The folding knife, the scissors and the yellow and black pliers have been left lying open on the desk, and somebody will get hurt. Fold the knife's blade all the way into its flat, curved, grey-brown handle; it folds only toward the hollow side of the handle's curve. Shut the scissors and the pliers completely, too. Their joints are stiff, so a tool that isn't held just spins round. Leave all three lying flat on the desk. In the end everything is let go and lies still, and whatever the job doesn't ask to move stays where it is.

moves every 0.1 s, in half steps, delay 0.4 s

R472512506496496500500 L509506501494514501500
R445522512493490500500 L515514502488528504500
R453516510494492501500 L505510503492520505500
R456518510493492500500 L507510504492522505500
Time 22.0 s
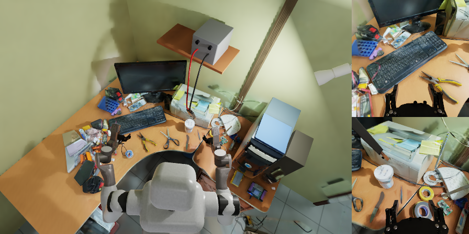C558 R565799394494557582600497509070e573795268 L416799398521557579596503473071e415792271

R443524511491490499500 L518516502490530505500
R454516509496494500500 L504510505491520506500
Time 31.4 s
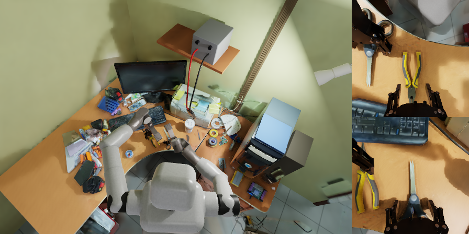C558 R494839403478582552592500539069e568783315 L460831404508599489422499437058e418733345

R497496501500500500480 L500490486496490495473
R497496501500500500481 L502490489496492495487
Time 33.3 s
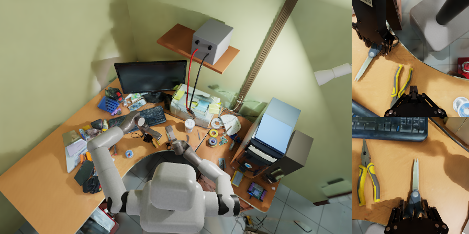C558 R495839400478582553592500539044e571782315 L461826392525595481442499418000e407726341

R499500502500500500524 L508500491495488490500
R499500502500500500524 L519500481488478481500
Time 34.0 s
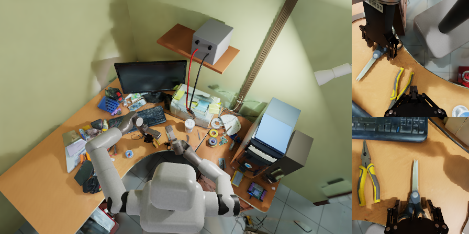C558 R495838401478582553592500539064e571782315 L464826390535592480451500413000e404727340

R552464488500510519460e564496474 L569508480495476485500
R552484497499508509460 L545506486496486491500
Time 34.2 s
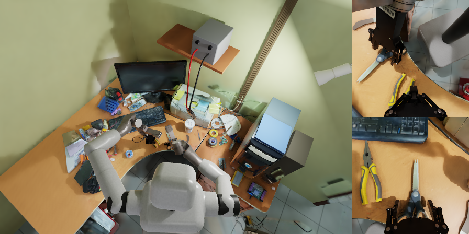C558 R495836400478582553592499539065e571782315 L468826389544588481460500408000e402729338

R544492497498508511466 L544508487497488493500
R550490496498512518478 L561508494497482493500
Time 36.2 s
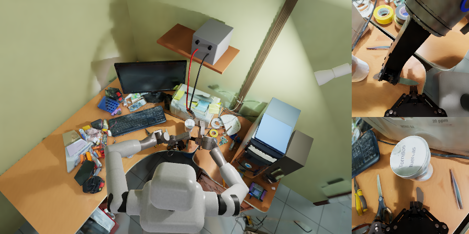C558 R529831407459575551588547502000e593780302 L526834387564577507510500401000e420750342

R502504508496502502500 L514504497
R502504508496502502500 L513504499
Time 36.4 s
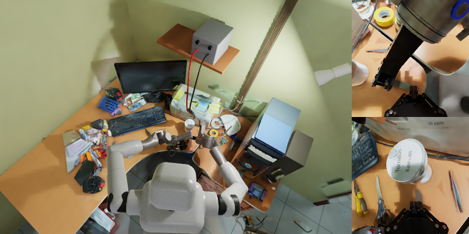C558 R530832408458576550588548501000e593780303 L528834387564576508512500401000e422751342

R502504508497500505500 L513504501499498502500
R500504507 L511502502
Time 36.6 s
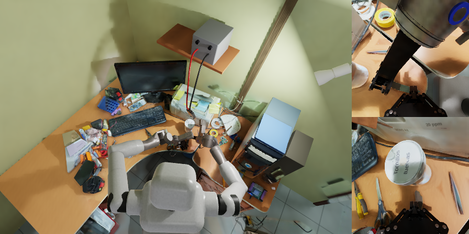C558 R530832409457575550587550500000e592780304 L530835388564576509513500401000e423752342

R502502504 L506500499e502512497
Le496510495
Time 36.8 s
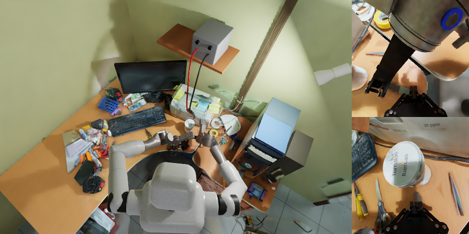C558 R530833410457576549586550498000e592780304 L531835388564576509513500401000e425752342

L499502497
hold
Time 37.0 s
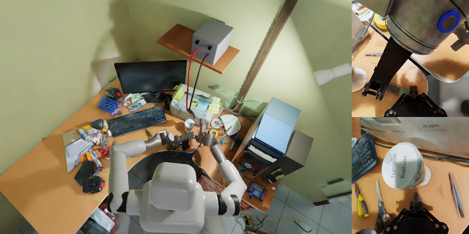C558 R530833411456575548586552498000e591780305 L533835388563577509514500401000e426752342

hold
hold
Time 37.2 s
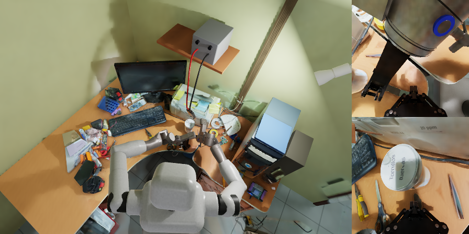C558 R530833411455575548585552498000e591780305 L533835388563577509514501401000e426753342

hold
hold
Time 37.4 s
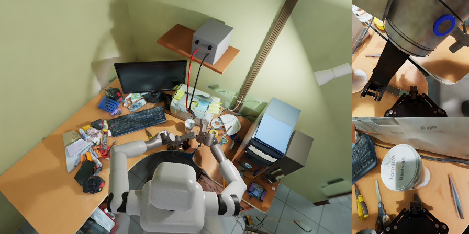C558 R530833411455575548585552498000e591780305 L533835388563577509514501401000e426754342

hold
R495514504 L506514499
R491524506 L512524500
R491524506 L513526499
R495516504 L508518498
R499512502 L503514499
R501512498 L501510498
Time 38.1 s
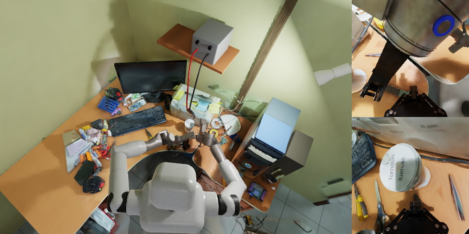C558 R530835411455575548585552498000e590780306 L533837388563577509514500401000e427754342

R499514497 L501508498
R500516496 L502508497
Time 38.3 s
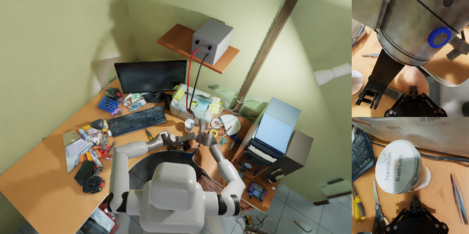C558 R529837412455575548585552498000e590780306 L534839388563577509514500401000e429755342

R501518491 L502506497
R503524488 L500508496
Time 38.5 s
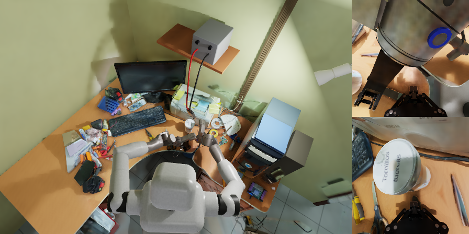C558 R529838412455575548585552498000e589780307 L534840388563577509514500401000e429756341

R503524488 L499508497
R504524486 L498508496
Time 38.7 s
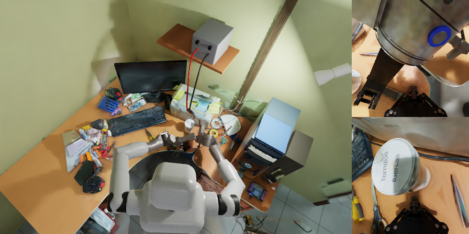C558 R529839412455575549585552498000e589780306 L534841388563577509514500401000e429756341

R504524486495500497500 L498508496
R504524486495500497500 L498508496
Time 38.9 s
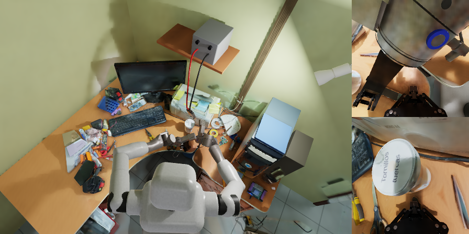C558 R528839413454574549585553499000e589780306 L535841388564577509514500401000e429756341

R504524486495500497500 L498508496
R504524486495500497500 L498508496
